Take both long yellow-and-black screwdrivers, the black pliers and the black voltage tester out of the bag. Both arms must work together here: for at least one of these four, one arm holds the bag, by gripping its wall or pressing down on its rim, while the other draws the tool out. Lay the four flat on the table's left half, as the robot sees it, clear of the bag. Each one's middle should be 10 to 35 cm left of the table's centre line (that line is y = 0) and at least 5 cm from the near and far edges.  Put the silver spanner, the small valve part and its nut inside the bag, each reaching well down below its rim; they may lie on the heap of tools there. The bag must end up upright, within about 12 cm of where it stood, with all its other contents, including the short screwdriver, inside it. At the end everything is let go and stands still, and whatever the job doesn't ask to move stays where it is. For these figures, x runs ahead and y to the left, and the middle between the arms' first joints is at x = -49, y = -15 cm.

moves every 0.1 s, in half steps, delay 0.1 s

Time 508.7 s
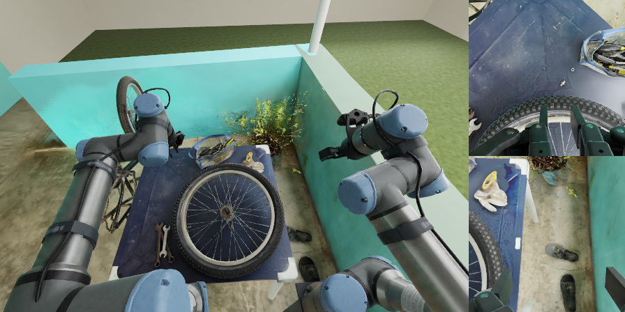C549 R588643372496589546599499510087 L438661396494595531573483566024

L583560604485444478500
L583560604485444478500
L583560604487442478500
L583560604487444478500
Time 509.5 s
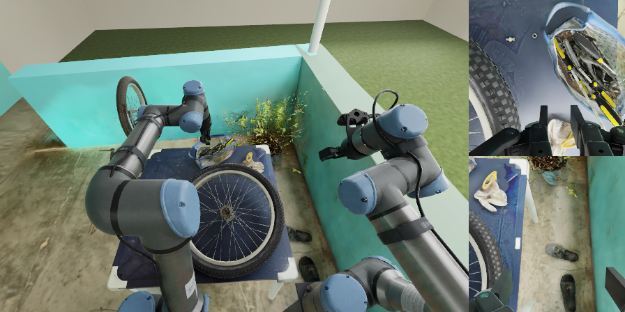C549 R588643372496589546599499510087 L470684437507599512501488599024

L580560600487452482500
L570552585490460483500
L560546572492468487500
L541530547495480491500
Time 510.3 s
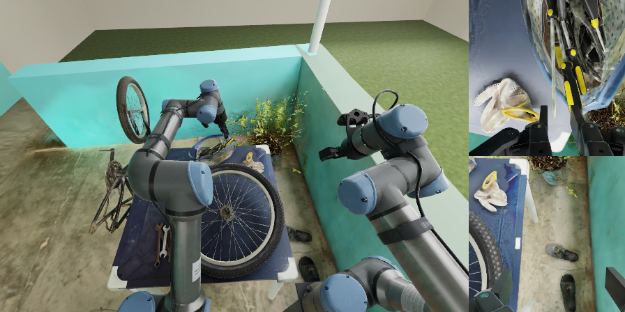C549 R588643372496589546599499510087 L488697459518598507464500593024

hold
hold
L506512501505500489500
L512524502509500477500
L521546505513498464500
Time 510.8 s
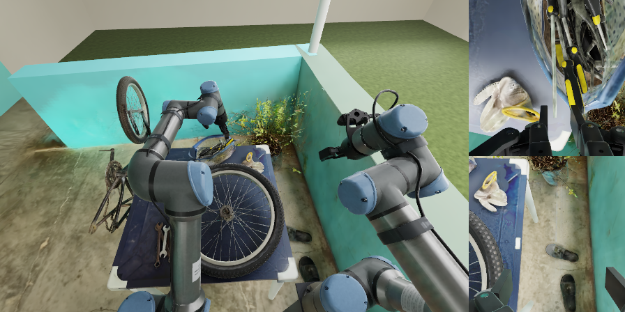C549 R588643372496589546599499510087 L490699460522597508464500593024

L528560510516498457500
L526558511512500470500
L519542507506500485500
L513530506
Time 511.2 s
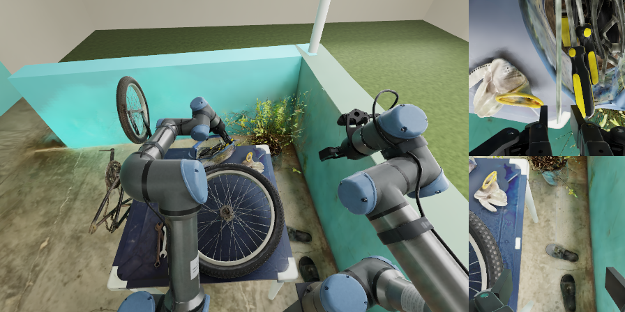C549 R588643372496589546599499510087 L494708461542589516464500593024

L512528502
L506518503
L504512501
L502508502500500500476
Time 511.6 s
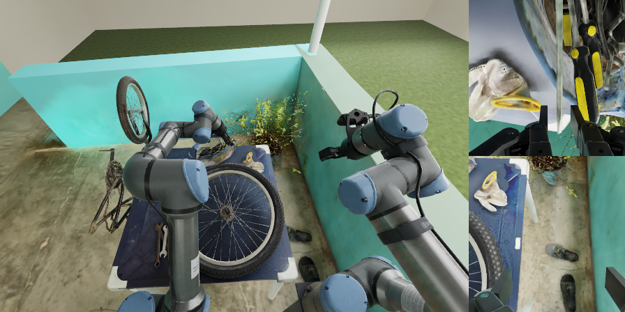C549 R588643372496589546599499510087 L496712462542589516463500593024

L502504502500500500476
L500504500500500500476
L500502500500500500493
L500502500500500500494
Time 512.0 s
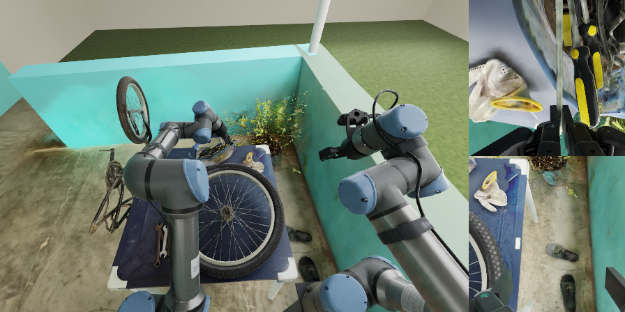C549 R588643372496589546599499510087 L496712462542589516463500593006

L500502500500500500494
L500502500500500500494
L508494503
L519488505
L536470513
L545460520502498498494
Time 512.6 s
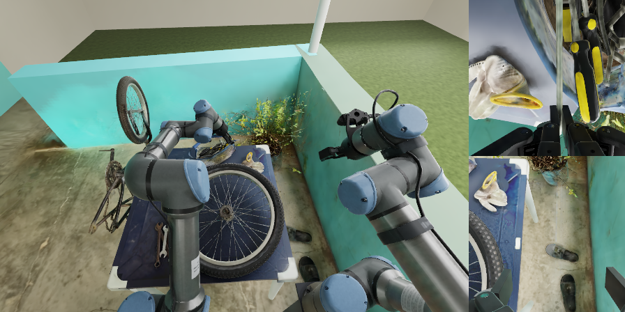C549 R588643372496589546599499510087 L498711463542589517463500593006

L544438528505492489494
L537426531508486483494
L517408536505480489494
L499394538502478498494
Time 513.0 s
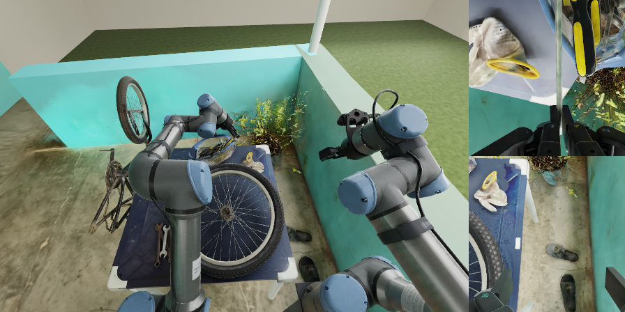C549 R588643372496589546599499510087 L506701467547586521458501591006

L478396531494478513494
L467406525489478522494
L470434516487484522494
L479460511490490516494
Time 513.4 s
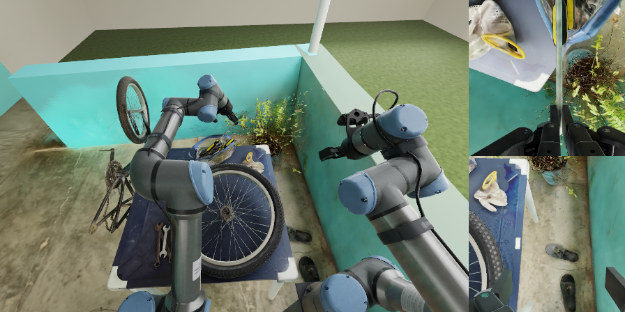C549 R588643372496589546599499510087 L502683473536590523446500584006

L493484505497496506494
L496490503
hold
L500494500
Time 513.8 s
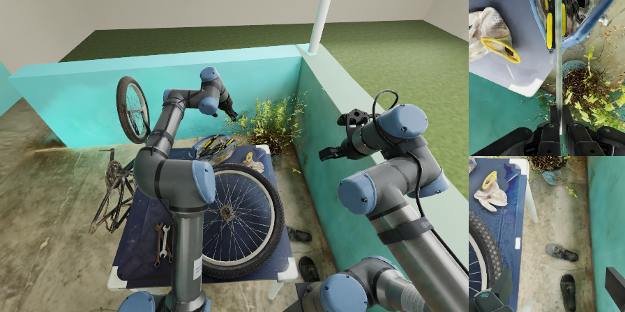C549 R588643372496589546599499510087 L500680474531592522443500582006

L500494500
L500494500
L500494500
hold
hold
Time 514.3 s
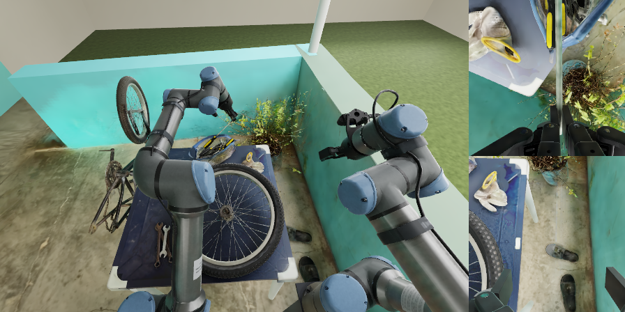C549 R588643372496589546599499510087 L500680474531592522443500582006

hold
L488502500498498500494
L477504497496494501494
L445512493494488503494
L420518491492482503494
L385524487489474506494
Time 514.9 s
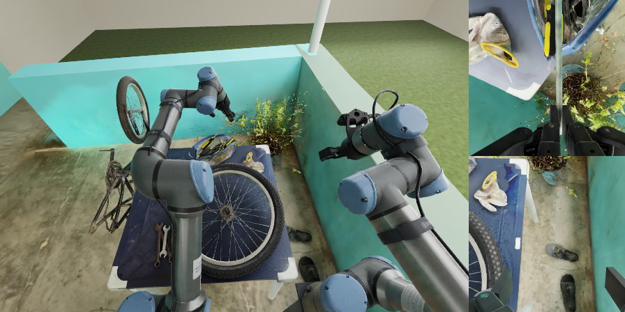C549 R588643372496589546599499510087 L494681473530593521439501580006

L369528486485468506494
L354532484483466508494
L354534484483466508494
L352532482485466508494
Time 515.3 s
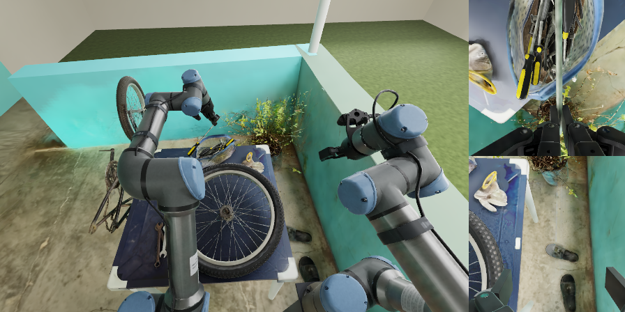C549 R588643372496589546599499510087 L474685471523596518427504568006

L352532482485464508494
L352534482485464506494
L354536482483466506494
L358546481483468506494
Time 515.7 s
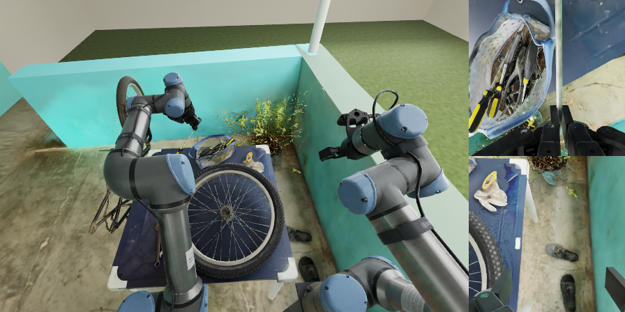C549 R588643372496589546599499510087 L444691468514598513412506547006

L360558483483468508494
L367572484485468508494
L373582483485470506494
L379592484487472506494
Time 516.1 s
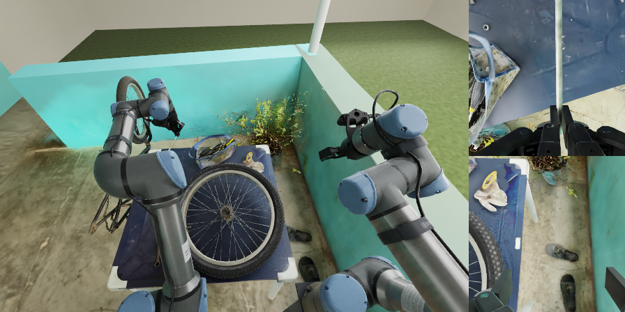C549 R588643372496589546599499510087 L419700465507600505404505528006

L379596484487472506494
L381600484487472506494
L381598484487470506494
L389598487489474506494
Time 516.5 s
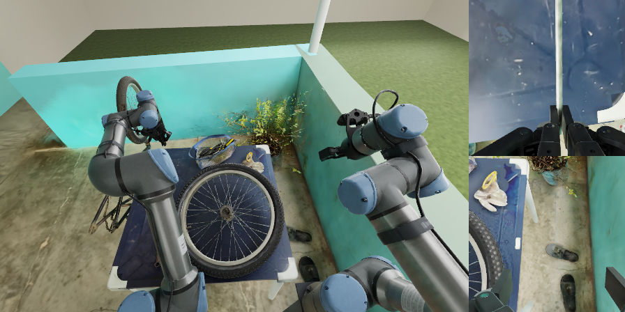C549 R588643372496589546599499510087 L397717462503600498401503510006

L399596488489476506494
L432590491492484503494
L459582494494490501494
L485564496
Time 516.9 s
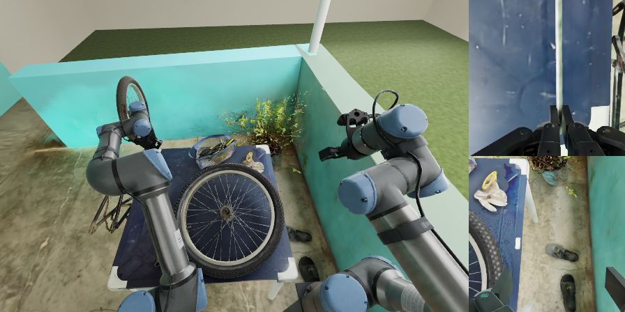C549 R588643372496589546599499510087 L381732460500600492400500497006

L491554495
L497538496
L497534496
L497522496
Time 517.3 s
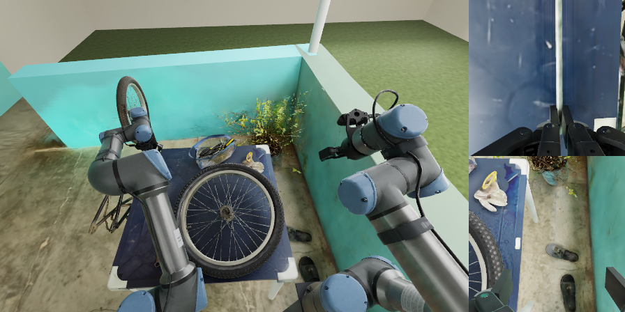C549 R588643372496589546599499510087 L380740460500600492400500496006

L499518496
L499512496498500500520
L499512496498500500520
L500510498500500500520
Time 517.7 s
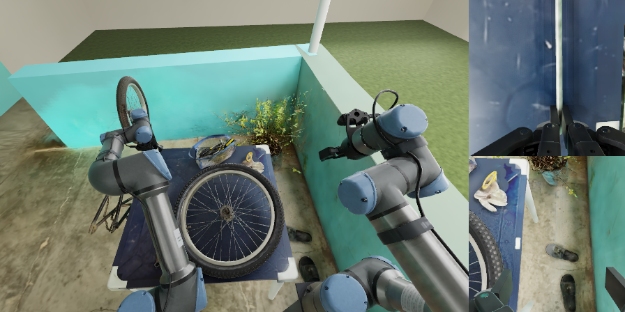C549 R588643372496589546599499510087 L380742460500600492400500496006

L500508498500500498509
L500508498
hold
L498506498
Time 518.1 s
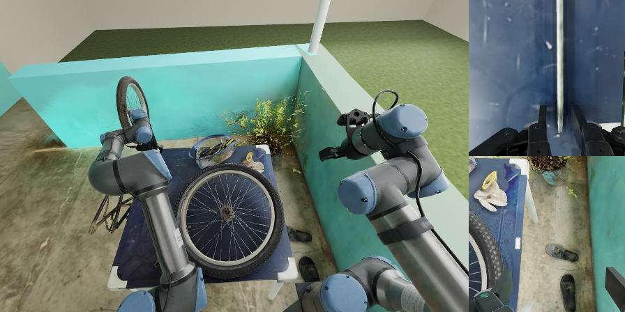C549 R588643372496589546599499510087 L380742460501600492400500496025

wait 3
L502490500
L502478500
L508448501500502500500
L515422504504504499500
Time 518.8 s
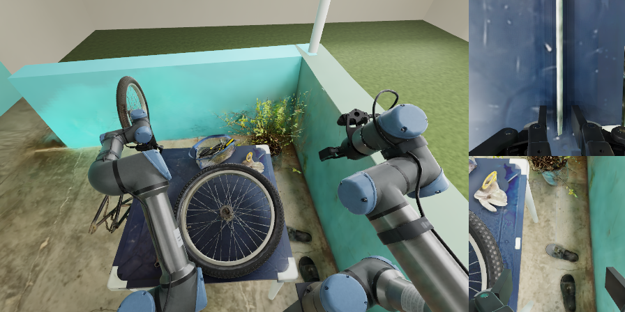C549 R588643372496589546599499510087 L380742459501600491400501496025

L549406505509514495500
L579406503513524490500
L611408503514534488500
L620410504516536488500
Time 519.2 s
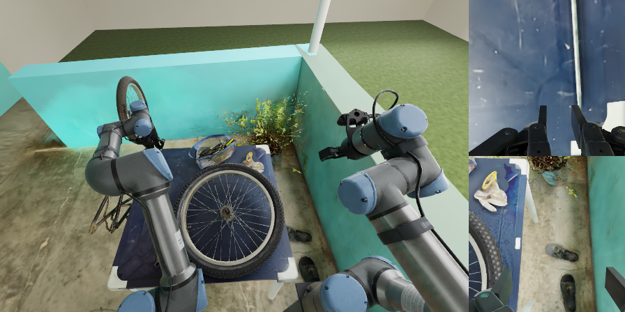C549 R588643372496589546599499510087 L389727460505600496400505506025

L628412505518538485500
L628412505520536485500
L632422504520538485500
L634434504520538485500
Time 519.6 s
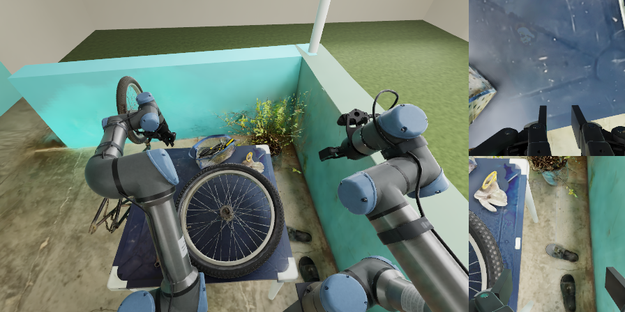C549 R588643372496589546599499510087 L409713460513599504404511527025

L640458503520542483500
L642472503520542483500
L648492502522544483500
L650500502522544483500
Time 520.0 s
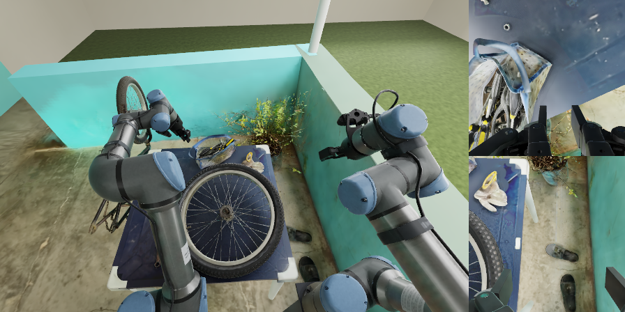C549 R588643372496589546599499510087 L437705461527596512418516555025

L650508502522544483500
L648508502522544483500
L627510501518538485500
L611512499516532486500
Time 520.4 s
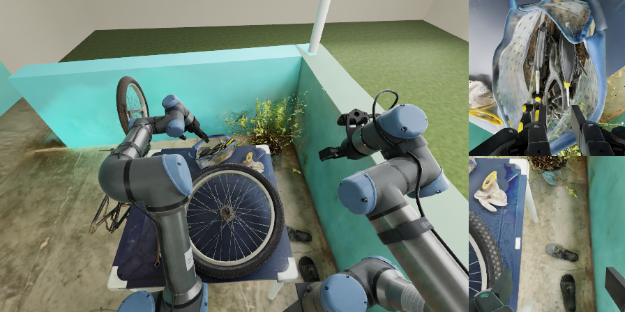C549 R588643372496589546599499510087 L464706462541590515438515577025

L573508500511520490500
L550506499507514495500
L522502501502506498500
L512500500
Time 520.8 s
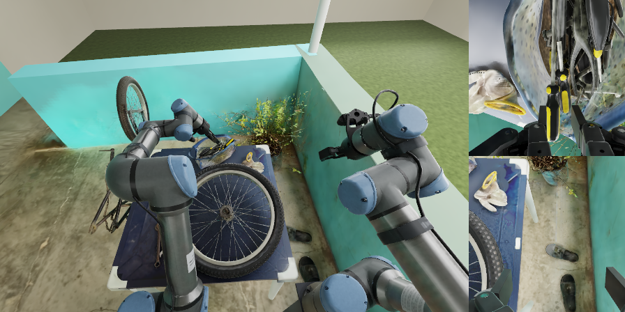C549 R588643372496589546599499510087 L477708462548587516449512585025

L502498502
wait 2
L506508501
L513518504
L525542509
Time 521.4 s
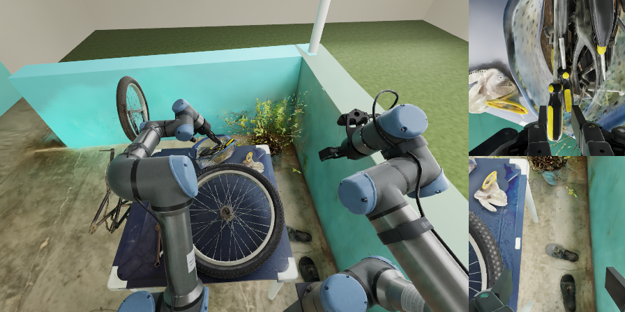C549 R588643372496589546599499510087 L478709462548586515450513586025

L536560509
L533558508
L527544504
L519530503
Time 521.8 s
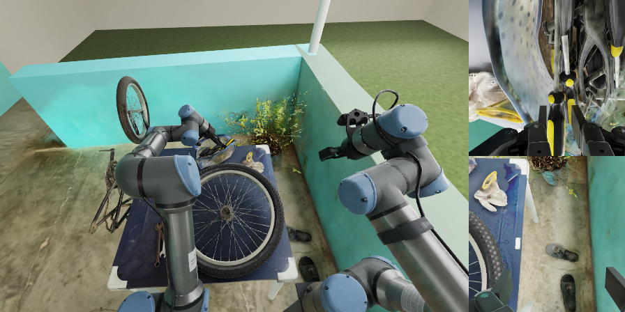C549 R588643372496589546599499510087 L483718464548586515450513586025

L516524502
L510516501
L506508501
L504506499500500502474
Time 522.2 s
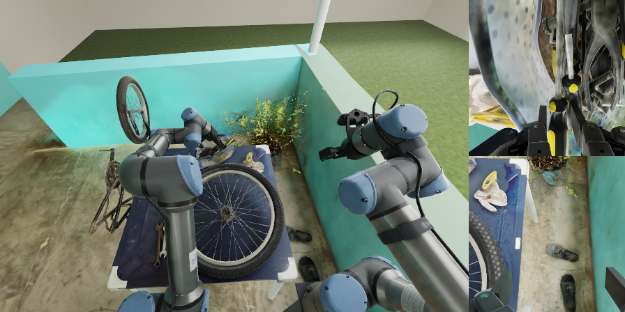C549 R588643372496589546599499510087 L485722464548586515450513586025

L504504499500500502474
L504500499500500500475
L502500500500500500481
L504500499500500500481
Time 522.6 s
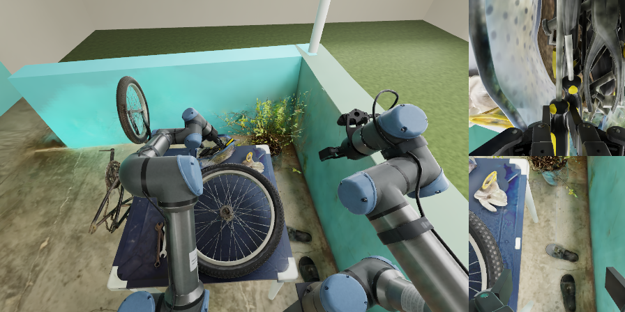C549 R588643372496589546599499510087 L486722464548587515450512586019

L502500500500500500481
hold
L508494503
L515488508
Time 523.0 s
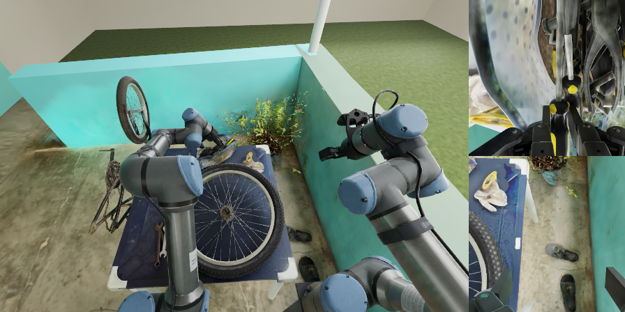C549 R588643372496589546599499510087 L486722464548586515450512586019

L531472520
L538460529
L536450527498500502490
L527448522497500505490
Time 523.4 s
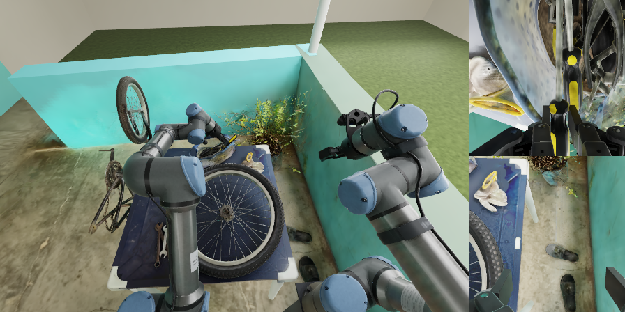C549 R588643372496589546599499510087 L491717468548587515450513586019

L503432510493496511490
L484418504490494516490
L467410494487492520490
L465408493487492520490
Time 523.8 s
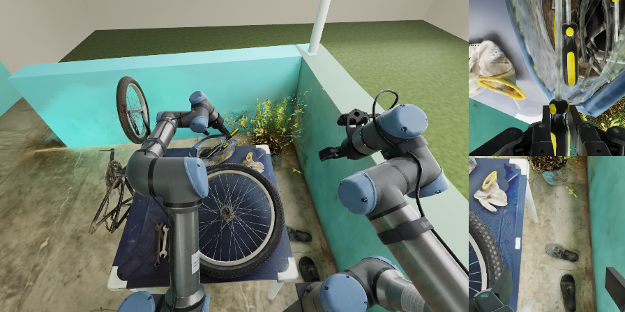C549 R588643372496589546599499510087 L491705469541591511447514584019

L471432492490494516490
L479452495495496509490
L492478497
L496490499
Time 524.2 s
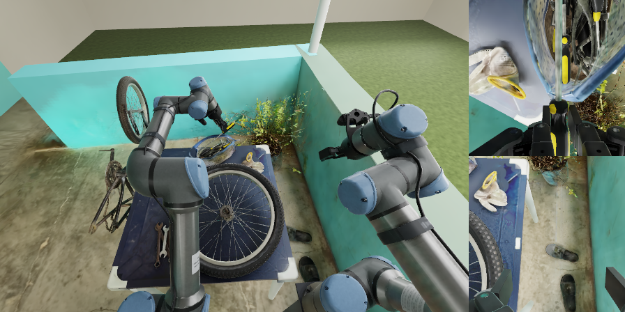C549 R588643372496589545599499510087 L487695468533594507443514581019

L498492500
L498492500
L498492500
L498496502
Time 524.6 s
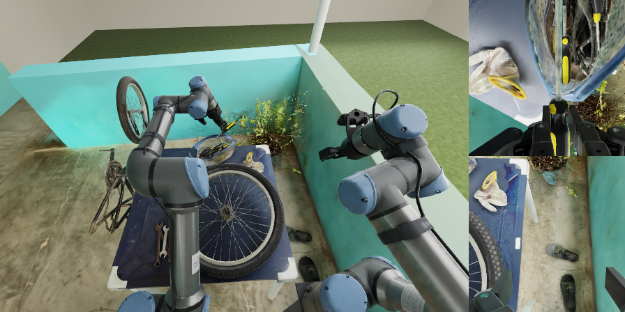C549 R588643372496589545599499510087 L486694468533594507443514581019

hold
hold
hold
hold
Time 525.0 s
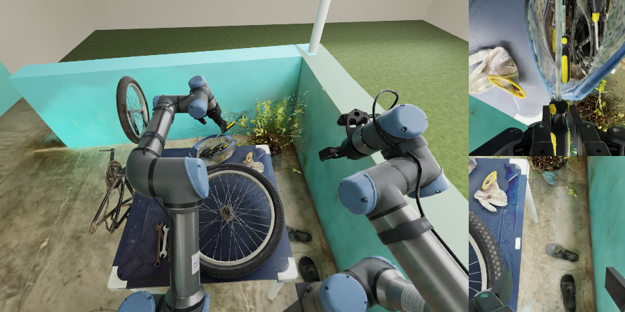C549 R588643372496589545599499510087 L486693468533594507443513581019

L490502497498496502490
L477504495498492502490
L446506487497484505490
L423508482495478505490
L388512475493468509490
